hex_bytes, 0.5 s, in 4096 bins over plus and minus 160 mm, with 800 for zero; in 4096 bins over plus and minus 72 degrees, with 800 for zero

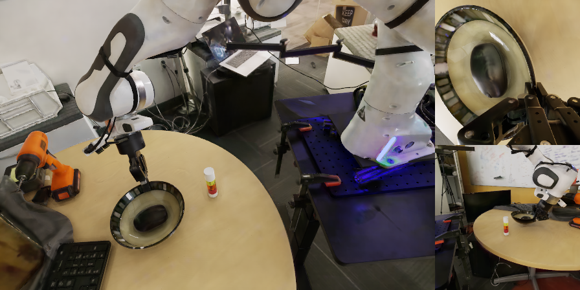R -267 573 424, 17 85 -49, -23 52 82, 8. Camera 641, -7 70 71, 100 9 0

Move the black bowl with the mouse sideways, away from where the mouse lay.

8E73A9B277FE7FA7FFFFE
